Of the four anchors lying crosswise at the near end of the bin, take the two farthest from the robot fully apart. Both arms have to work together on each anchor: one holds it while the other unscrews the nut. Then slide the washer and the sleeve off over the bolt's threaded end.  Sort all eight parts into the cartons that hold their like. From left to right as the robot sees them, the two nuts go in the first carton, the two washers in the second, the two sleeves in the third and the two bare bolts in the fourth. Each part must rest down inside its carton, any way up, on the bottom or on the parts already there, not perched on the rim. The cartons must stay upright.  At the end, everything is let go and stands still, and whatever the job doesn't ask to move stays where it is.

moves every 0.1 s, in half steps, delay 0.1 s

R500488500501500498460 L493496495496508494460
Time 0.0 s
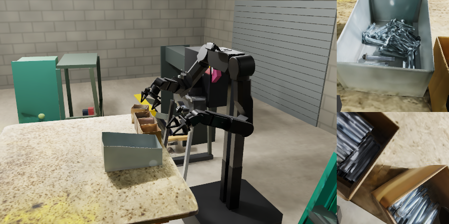C519 R462666748448583479426469560099e523648826 L500666642413538470467499594099e613675669

R499478502499500496460 L483496494492516487460
R496456499499498491460 L465482473483530477460
R489436500500498489460e447444511 L453476464475544470460
R478432496498496482473e429420515 L446482449467550461472
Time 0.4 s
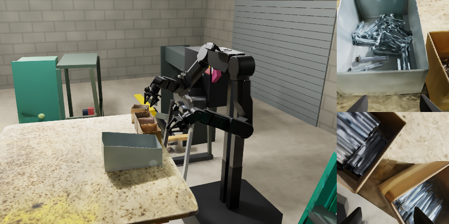C519 R464663748456587478423476559041e520645826 L496664641414547482484508598041e609671657

R475446510506494477488 L444494448467554455487
R468464512506496470500 L445504451467554455500
R466478513508496465500e431380514 L450514449467550455500
R460480518509500463500e437380503 L456524451470548453500
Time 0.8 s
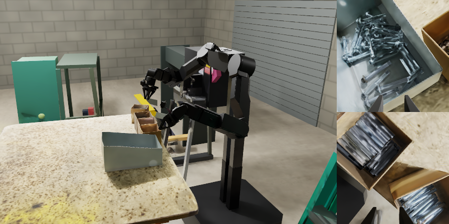C519 R463652744477594473415495552021e506628827 L486660635428569502530529591020e593655628

R457480519509500463500 L454522450472548454500
R458482517508498465500 L455526446470548451500
R461484516508500467500e459400479 L456532444469550449500
R463488521509504475500e470416483 L462548451473544450500
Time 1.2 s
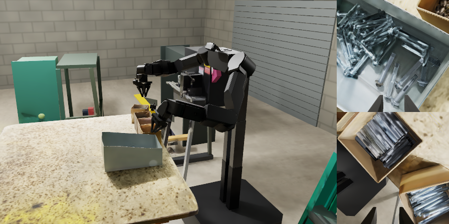C519 R459648743507596474413518546021e495608825 L477662628454589507572532561020e572635616

R466492524510506484500 L465558460475538455500
R480500521505506491500 L476556489487530464500
R489504513 L487542495492516474500e431432520
R495500507e497470501 L498522489492506487500e468456506
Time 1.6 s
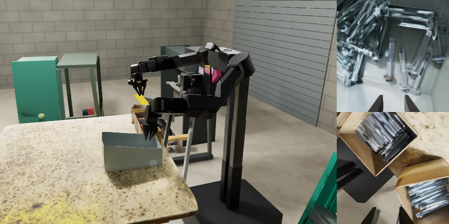C519 R455646745516596477416525548021e491598822 L470670623479598503592519535020e552618617

R496500505e497470501 L507512486493500491500
R490496516 L505508493
R492498516 L506508496
R492500510 L503508497
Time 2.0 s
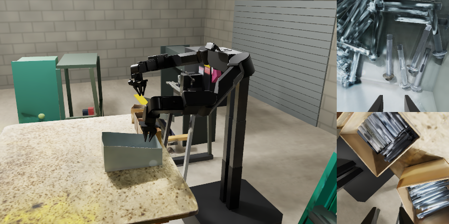C519 R455646745516596478416525547021e491595822 L470672621483599500593516532020e548613618

R495502507 L503506499
R499502504 L503506499
hold
hold
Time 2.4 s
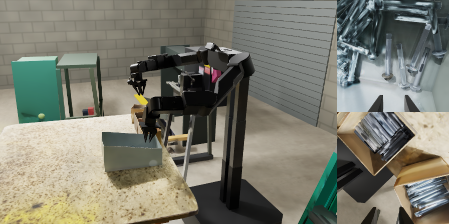C519 R454646746516596478416525548021e491595822 L471672621483599500593516533020e548613618

hold
hold
hold
hold
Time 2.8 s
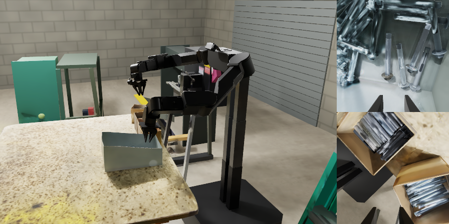C519 R454646746516596478416525548021e491595822 L471672621484599500593515533020e548613618

hold
hold
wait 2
L497510497501502503500
L495522496502504505500
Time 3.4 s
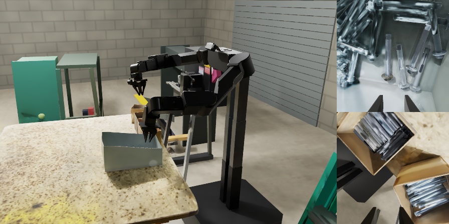C519 R454646746516596478416525548021e491595822 L470673621483598501593516532020e548612618

L494542494505506510500
L490556486506510513500
L497562484505510510500e494488500
L503562473502504507500
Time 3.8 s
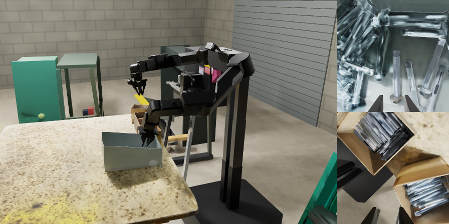C519 R454646746516596478416525548021e491595822 L466682623474596508594523527020e547612619

L505548474
L506540477
L504528489
L499522502
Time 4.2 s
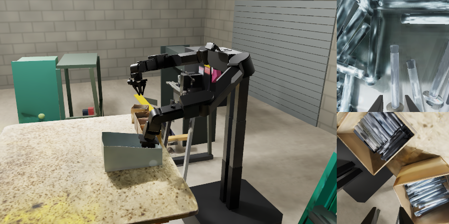C519 R454646746516596478416525548021e491595822 L466691618472596508593525526020e545612620

L501512504
L504508499
L504504499
L504504499
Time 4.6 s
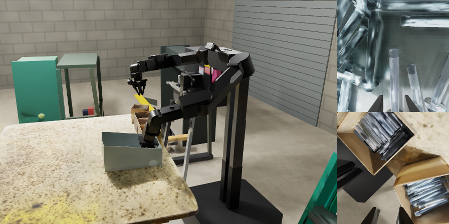C519 R454646746516596478416525548021e491595822 L466692619472596508593525526020e544612622

L504504499
L504504499
L504504499
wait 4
L499502502
L499504502
L500510500500502500500
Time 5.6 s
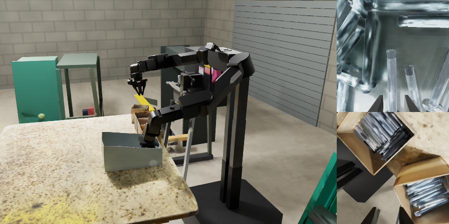C519 R454646746516596478416525548021e491595822 L466693619472596508593525526020e544612622

L501516496
L503520492
L497520501
L494522506
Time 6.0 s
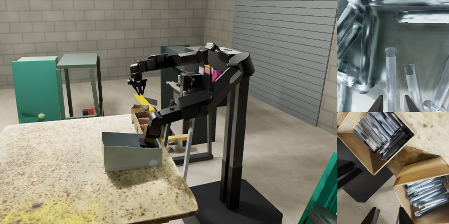C519 R454646746516596478416525548021e491595822 L466695618471595509593525526020e543612622

L494522504
L497518501
L499514497
L497510497
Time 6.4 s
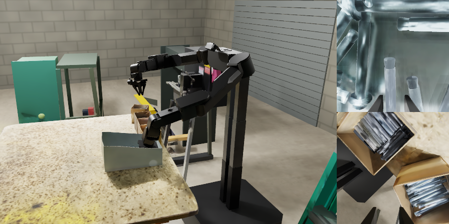C519 R454646746516596478416525548021e491595822 L465698619472595509593525526020e540613625

L497508497
L496508499
L496508499
L496508499
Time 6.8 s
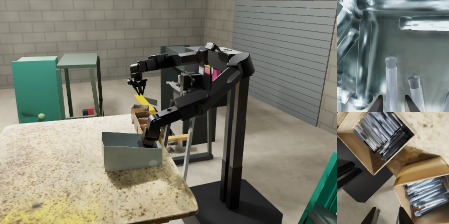C519 R454646746516596478416525548021e491595822 L465698619472595510593525526020e539612627

L498508499
L498508499
L500508500
L500508500
L500508500
L500508500
L500508500
L500508500
L500508500
L500508500
L500508500
L500508500
L500504500
L500500500
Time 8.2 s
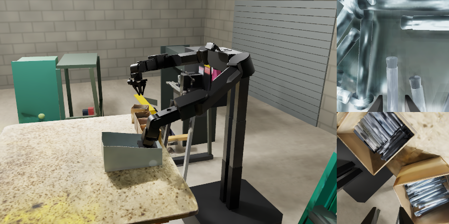C519 R454646746516596478416525548021e491595822 L464698619472596510593525526020e539612627

L500500500497500501480
L500502500500500500480
L501502504502502501493
L501502498498500499492
